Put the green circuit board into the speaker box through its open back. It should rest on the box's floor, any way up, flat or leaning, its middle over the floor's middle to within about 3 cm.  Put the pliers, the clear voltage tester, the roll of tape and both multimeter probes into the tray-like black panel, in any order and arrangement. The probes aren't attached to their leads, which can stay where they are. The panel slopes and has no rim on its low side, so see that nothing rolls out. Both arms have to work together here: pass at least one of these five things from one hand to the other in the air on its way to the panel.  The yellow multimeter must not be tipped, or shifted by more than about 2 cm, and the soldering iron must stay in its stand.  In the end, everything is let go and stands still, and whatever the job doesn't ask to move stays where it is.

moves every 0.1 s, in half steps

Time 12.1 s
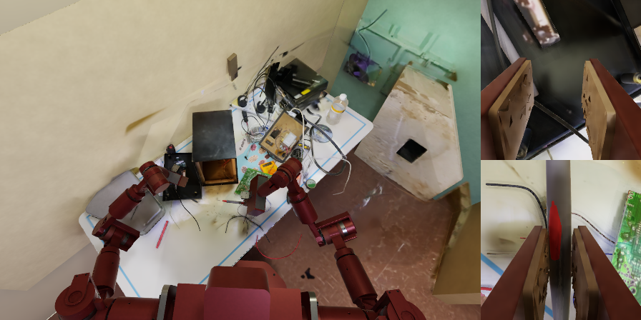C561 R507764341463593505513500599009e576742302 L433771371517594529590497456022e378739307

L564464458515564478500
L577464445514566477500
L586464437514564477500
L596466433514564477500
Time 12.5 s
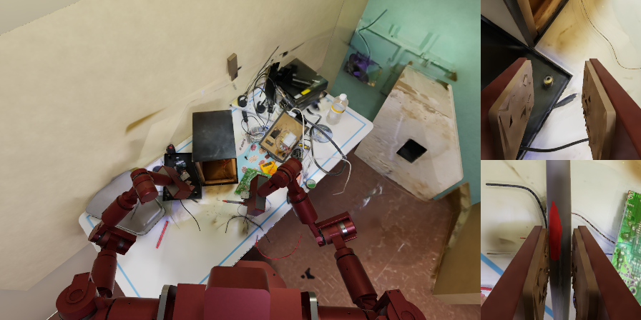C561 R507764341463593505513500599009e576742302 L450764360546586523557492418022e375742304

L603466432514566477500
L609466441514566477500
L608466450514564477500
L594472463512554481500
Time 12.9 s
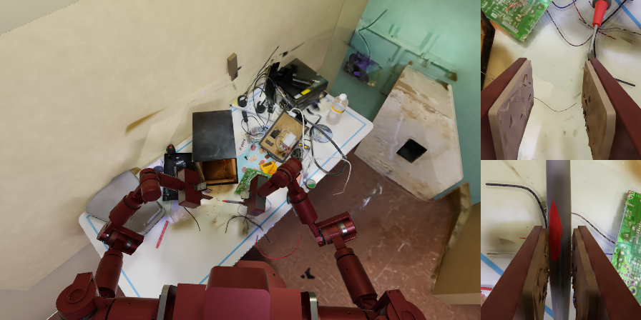C561 R507764341463593505513500599009e576742302 L473758348566575503510496401022e381744306

L582476474509546483500
L557482483506532489500
L537486487505520493500
L519494494503510497500
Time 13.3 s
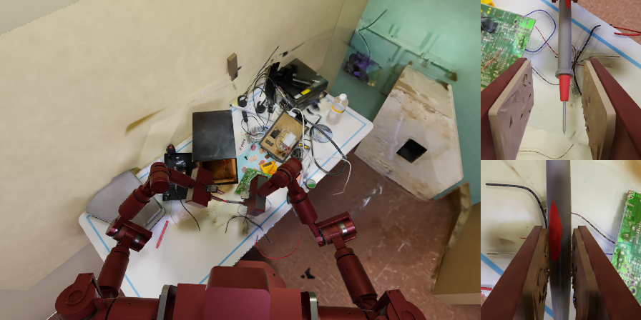C561 R507764341463593505513500599009e576742302 L483755344571570492488501401022e388742309

L506498497
hold
hold
L511510498499500499511
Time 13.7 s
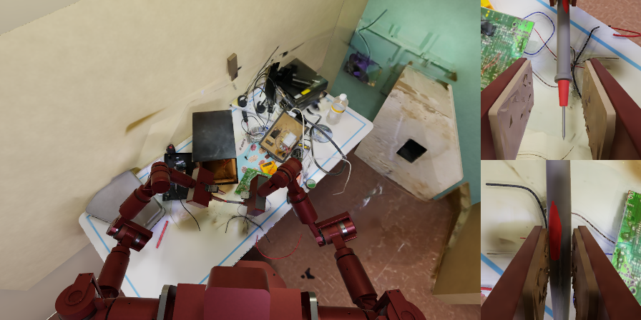C561 R507764341463593505513500599009e576742302 L484754344571570492488501401026e390742309

L523522495499498499510
L540538493
L553550490497496500500
L546542491
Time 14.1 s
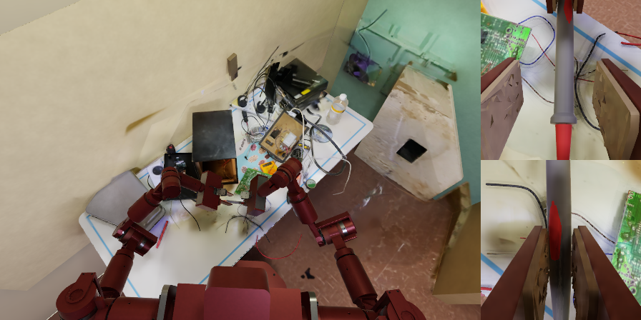C561 R507764341463593505513500599009e576742302 L493762343571570493490500401032e394745307

L531530493
L514516498
L504504499
hold
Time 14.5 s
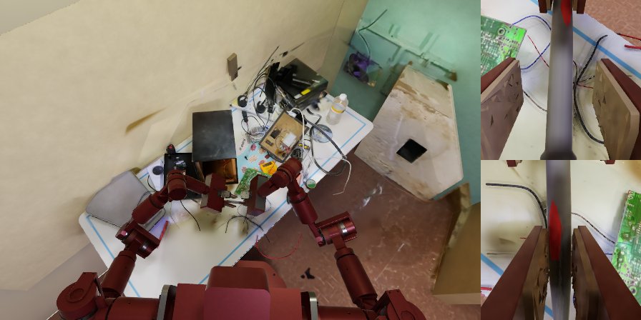C561 R507764341463593505513500599009e576742302 L495765343571570493490500401032e396747306

hold
L499500501500500500468
L500500500500500500468
L500500500503500500489
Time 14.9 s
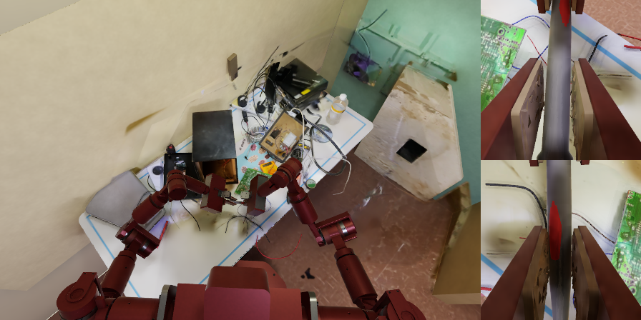C561 R507764341463593505513500599009e576742302 L496765343571570493490500401012e396747306

L499500501500500500489
L499502501500500500489
hold
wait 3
R500500500500500500540
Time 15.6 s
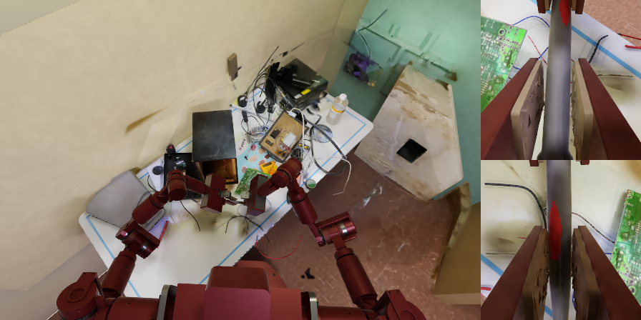C561 R507764341464593505513500599018e576742302 L496765343571570493490500401012e396747306

R500500500500500500540
R500500500500500500523
hold
hold
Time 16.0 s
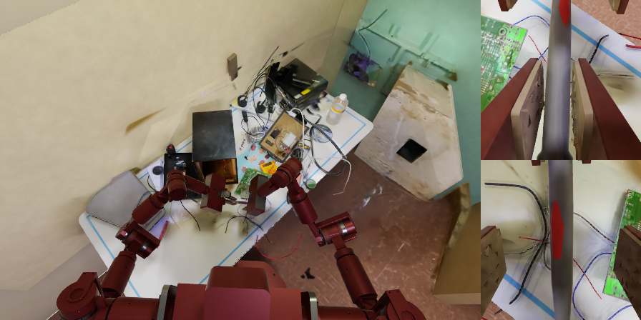C561 R507764341464593505513500599050e576741302 L496765343571570493490501401012e396747306

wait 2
R503490500
R507480499
R514472501503506503500
R518464502507512505500
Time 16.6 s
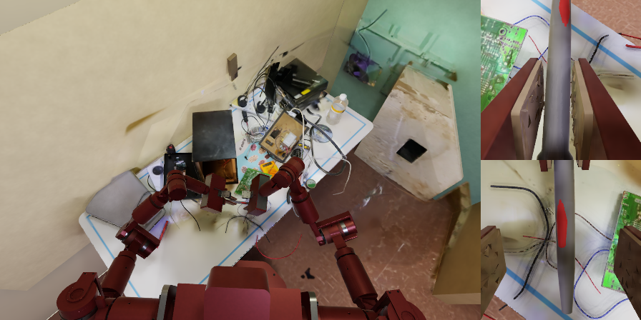C561 R508759341462592507515498599050e576742302 L496765343571570493490501401012e395747305

R517480506515524508500e502530476 L487502495500494500490
R514498509521536511500e503554459 L476506492501486501490
R512514508523544514500 L450516486501472501490
R514520509526546514500 L430522480503460503490
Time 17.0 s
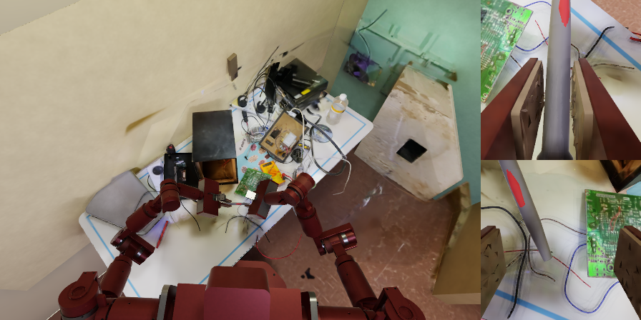C561 R511758343460586533542486590050e578751294 L488767340571570505506501400012e389752299

R524524508528548515500 L403530486504454504490
R531522507528548515500 L387532495506452503490
R541524506528548515500 L379536510504454502490
R548524505528548515500 L376536521503460503490
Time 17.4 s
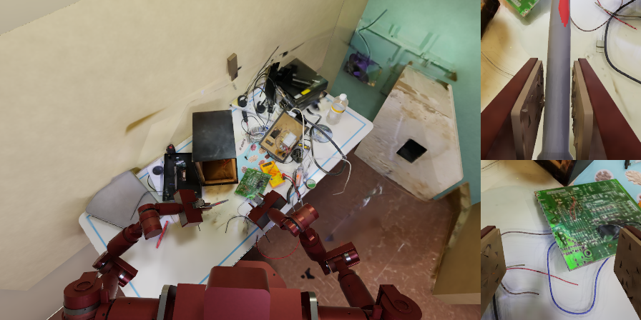C561 R518763345468571563573477564050e584765279 L465773341564571531539505408012e374761281

R558526501528548515500 L377532531503464503490
R562526500529548514500 L381530536501468501490e455510427
R571526500528548513500 L383530547501462501490e473512435
R572526499526548514500 L387530554503454503490
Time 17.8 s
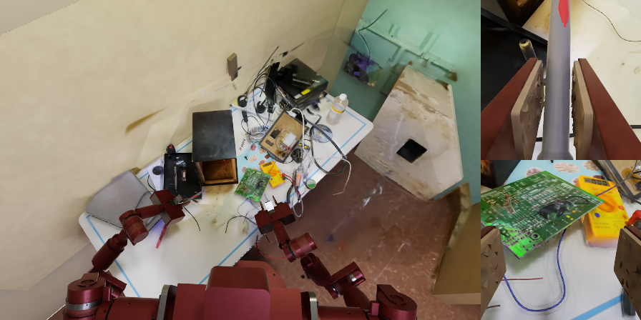C561 R532768346488553584594478527050e590775260 L440779350552571548563507422012e366764267

R572524496526546514500 L399524565504444504490
R572522493528546513500 L413518574504436504490
R563516491524540511500 L441510575506434503490
R553512490519534509500 L460504575507434505490
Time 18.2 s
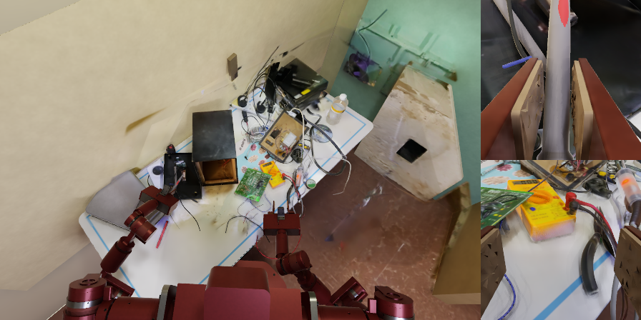C561 R547771345512536592599486492050e592778245 L423782366521570569591511461012e374768265

R537502487515526508500e485504457 L478500574505434506490
R523496481510518505500e483502464 L484496574504434504490
R512492481506510503500 L489494567506440503490
R504490483 L489494559507446505490
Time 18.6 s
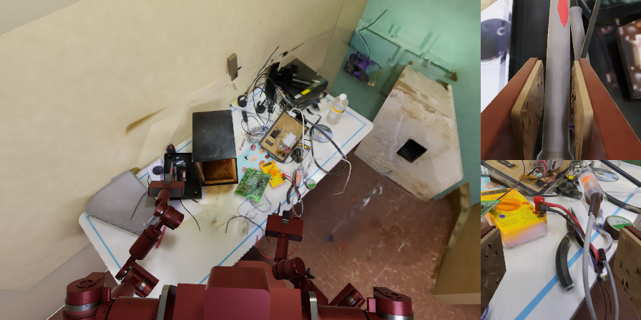C561 R551771341522531593597490480050e590779239 L419783380485567572599514508012e395770275

R504504502 L494508544504462504490
R508518520 L497518530501476501490
R506520522 L497528514500488500490
R506516519 L500532503
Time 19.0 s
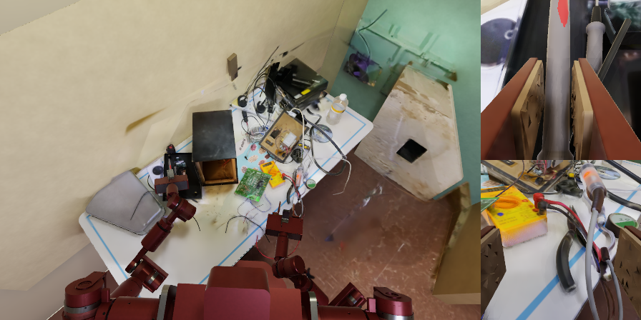C561 R552773344522531593598490480050e591779239 L418787385473566570596515523012e402768280

R504508510 L500518500
R501502504 L501506499
hold
hold
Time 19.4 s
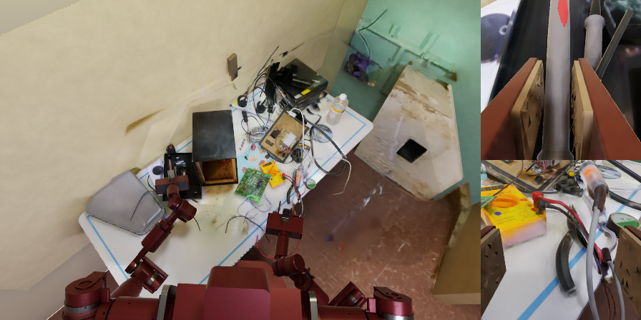C561 R552774345522531593598490480050e591779240 L418788385473566570596515523012e402768279

R504508507500502500484 L500498500500500500514
R505516514500502500484 L499498501500500500510
R510532529500504500494 L502490496
R514544542500508500500 L505480487
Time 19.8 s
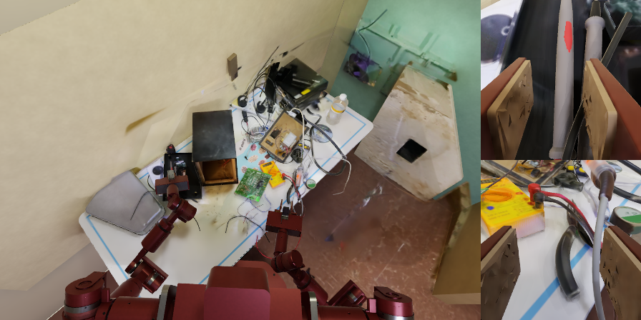C561 R554780349524531592597490478036e591779242 L418787385473566570596515523023e403768279

R520556555500510500500 L509456478
R523566563500510500500 L511438471
R520558558 L511430471
R519546550 L511428474
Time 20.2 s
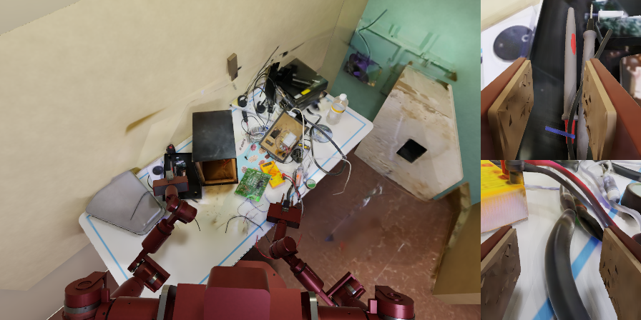C561 R558792361529531590596490473036e591778249 L420775378472567569596515523022e405767281

R514532536 L508446482
R509522524 L505464490e493490520
R504510513 L502484496e490492512
R501502504 L499494499
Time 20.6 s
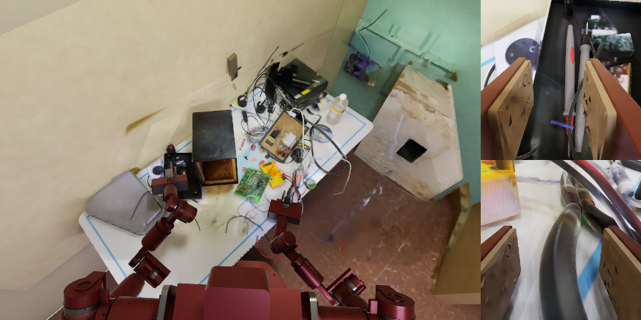C561 R560796366529531590596490472036e592777252 L422768377473566570596515523022e405766284

hold
hold
hold
R500500500500500500465 L500500500500500500524
R500500500500500500465 L500500500501500501524
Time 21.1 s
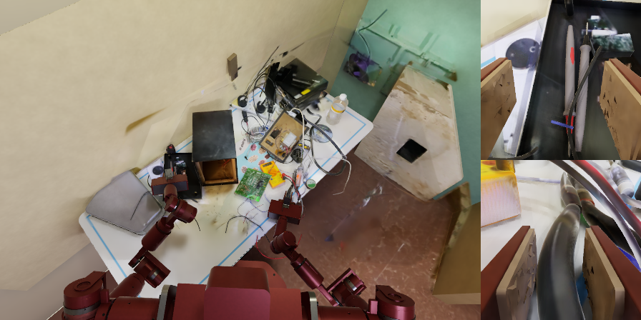C561 R560796366529531590596490472020e592777252 L422768377473566570596515523043e405766284

R500500500500500500481 L500500500500500500507
R500500500500500500481
R500500500500500500481
hold
L507498496500500494500
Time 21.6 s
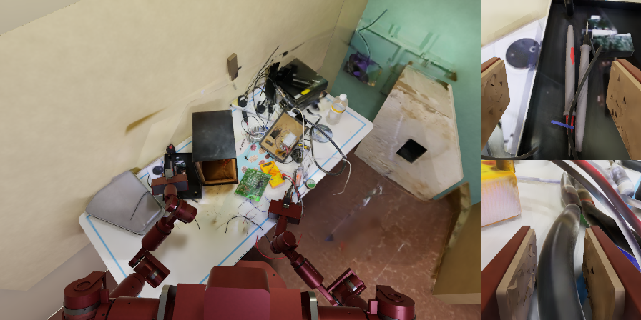C561 R560796366529531590596490472020e592777252 L422768377473566570596514523046e406766284

L516498491499498490500
R498494486 L531494480498498483500
R496490471 L542492475497498473500
R491486451 L557490467496496463500e523500498
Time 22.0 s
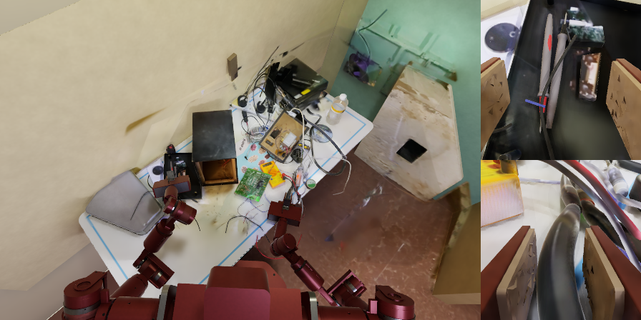C561 R559794362529531590596491472020e592778249 L429766372483571569597499525046e410766283

R490480436 L567488460495494456500e524500497
R475470431499500501490 L574488462495494450500
R462458432498500504490 L579488468494494446500
R438440451497500511490 L580488472494496446500e520504487
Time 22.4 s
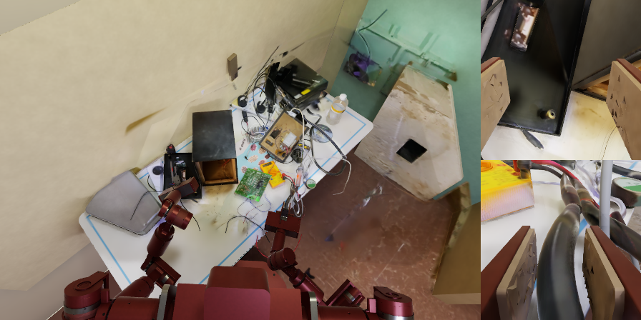C561 R553787348529533590596492472020e588778241 L445764365507575565588465531046e418767280

R419428468494500514490 L579488477494494446500e505506487
R409416483490500528490 L574490481494494446500
R411412489485500543490 L577492481494496446500
R439430502481500556490e437476547 L579492482494494446500e504516463
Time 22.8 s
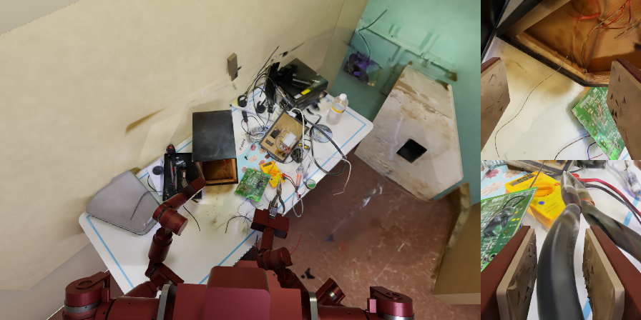C561 R535771344519547586595513472020e570774244 L461761361534569563566434537046e422769274

R464450511477500564490e465478556 L579490482494494446500e490516463
R481456518477502567490 L574488481495496447500
R481458518477500567490 L577486478494494446500
R474454513476500565490e483476559 L582486477493494444500e507516437
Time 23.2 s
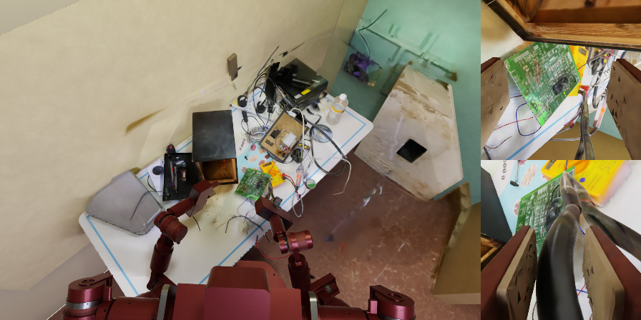C561 R531762347491565575579551465020e562769253 L478758357557553563533415542046e425772262

R466448510476500565490e489472567 L582484474493494444500e496514436
R454436506477500564490 L576484474495494450500
R448432502477500567490 L576482471495494453500
R449436501482500557490e481470542 L563484474495496462500e502504449
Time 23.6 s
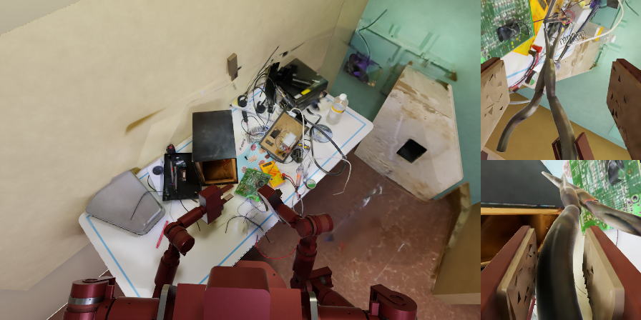C561 R521749348459565564547575454020e556762263 L494754351570532564498411546046e428773249

R456444499484500547490e501480543 L552488480494498467500e483506470
R472462502489500529490 L532494487498498480500
R483476502493500520490 L523496490498498486500
R490488501497500511490e514500515 L510496496499498493500e484504501
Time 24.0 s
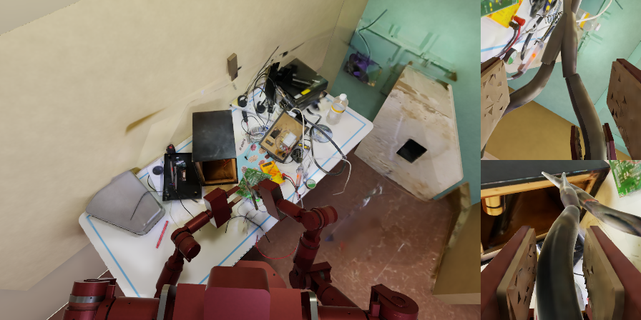C561 R515742348446560559531579448020e555760268 L501753349573523565485413548047e427773244

R497496500e521504514 Le478506509
hold
hold
hold
L509500513503502500500
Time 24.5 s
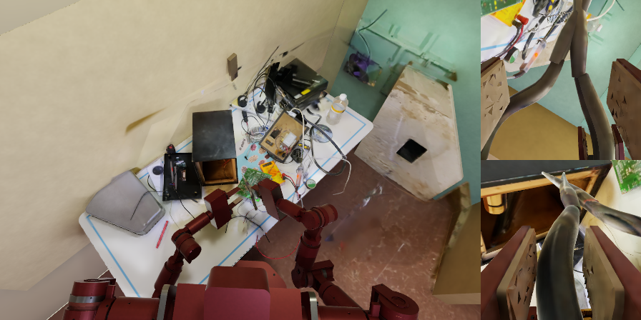C561 R515742348446560559530579447020e557760269 L501753349573523564485414548047e424774245

L517500528504502502500
L532500544507502502500e483498562
L544504557507502502500e481496577
L538506547
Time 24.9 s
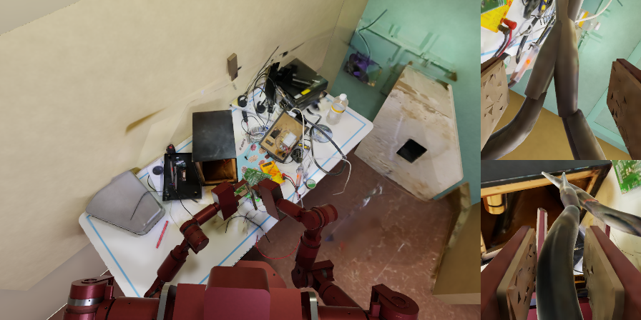C561 R515742348446560559530579447020e557760269 L508754358574521564487411544047e422773256

L530504530
L515502513e492496524
L504500504e484500518
hold
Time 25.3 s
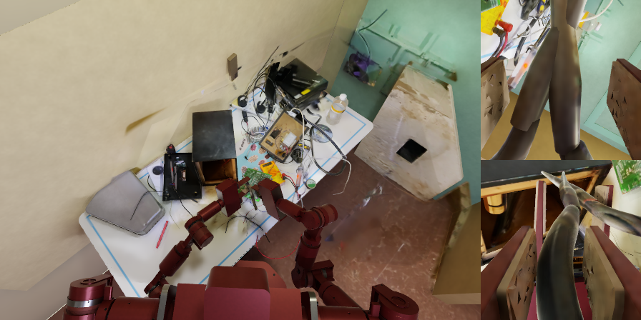C561 R515742348446560559530579447020e557760269 L511755361574521564487411544047e422773260

hold
hold
hold
L500500500500500500460
L500500500500500500460
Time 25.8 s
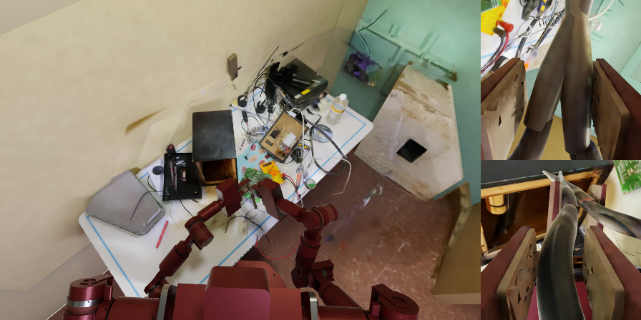C561 R515741348446560559530580447020e557760269 L511755361574521564487411544026e422773260

L500498500500500500473
L500500500500500500477
L500500500500500500477
L500500500500500500477
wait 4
R500500500500500500520
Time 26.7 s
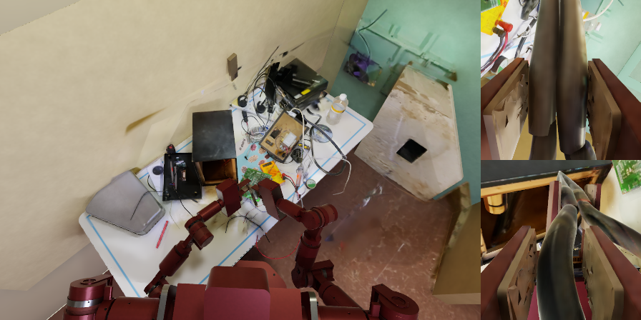C561 R515741348446560559530579447024e557760269 L511755361574521564487411544024e422773260

R500500500500500500520
R500500500500500500510
hold
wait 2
R506494495
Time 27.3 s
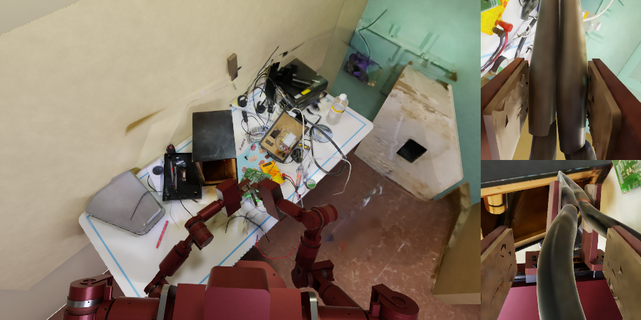C561 R515741348446560559530579447039e558760270 L511755361574521564487411544024e422773261

R510490491
R518482484500496497500e540502534 Le475500517
R524476478503494494500e553500549 Le468500524
R519486494508482485500 L488506492501502510490
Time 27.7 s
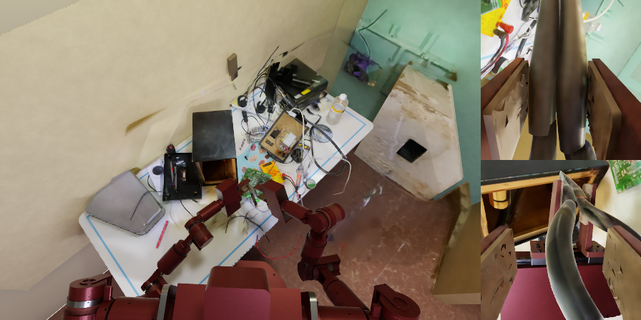C561 R519737345445561558535579450039e564759277 L511755361573522564488411544024e417773263

R507498507509472481500 L478510482499504514490
R508508520511468476500e564486558 L453518464499510528490
R512514527511464474500e572482558 L434528449498514542490e409492548
R534520534513460469500 L404534452500516557490e396480570
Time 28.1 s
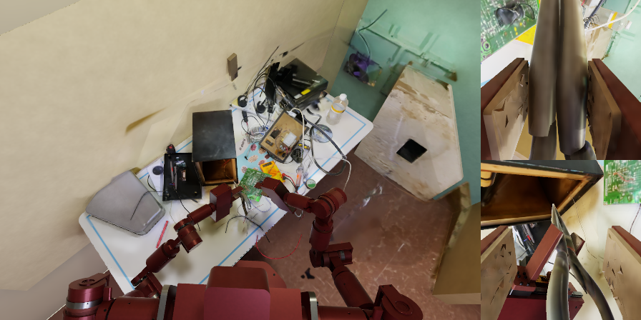C561 R521740349443567548560574469039e576756287 L500759352571540558515412544024e406771270

R549524536513458469500 L381538459500518565490
R569530543513460469500 L369534481498518566490
R580532543514460471500 L364530500500516565490
R587532542513462472500 L359524518501514564490
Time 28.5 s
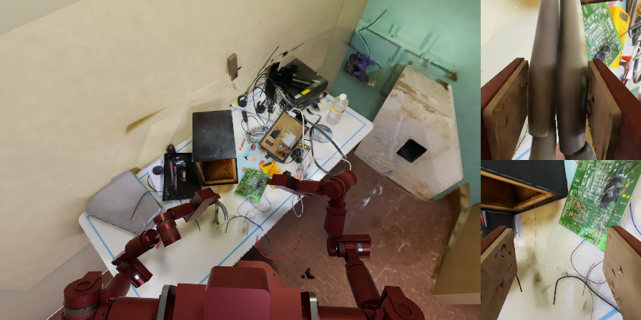C561 R535747357446575538581559499039e592752295 L473766348552571548561430538024e389762286

R589530541511464474500 L359524526500514562490e445442564
R590530539511464474500 L362526542499514561490e455444555
R590532539511466474500 L367528554500512559490
R590532539511466474500 L374528572502510558490
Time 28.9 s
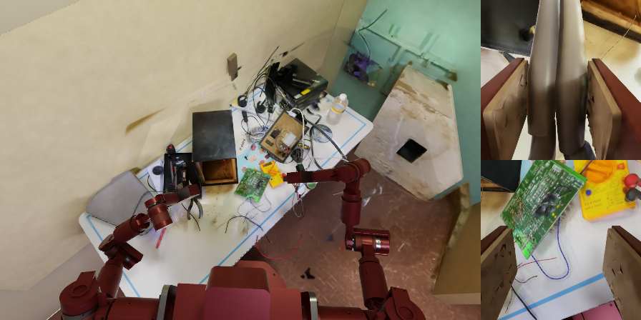C561 R554754365452582531587541527039e606747299 L447772356523588542590465526024e380751298

R589534538511464471500e542476513 L381530587502508555490
R588536536511462471500e536476510 L396530603502506550490
R586538535511462471500 L407532612502506547490
R584538532513464472500 L419528607504504540490
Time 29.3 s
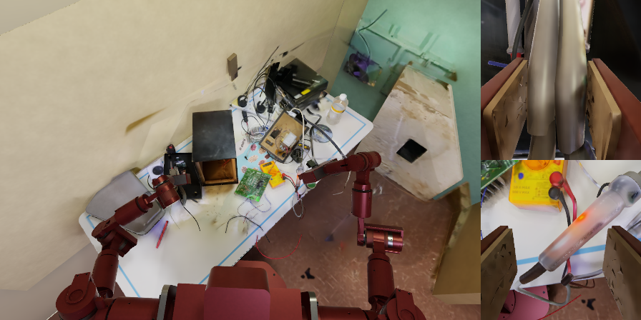C561 R572762373463589526581518556039e615742301 L428779376495591540599499515024e378740307

R577536527511464474500 L425524599504502534490
R561530523508472479500 L443526574505500526490
R550524519508478482500e504496502 L455530552505496517490
R533518513505484487500e493502501 L470532527504494510490
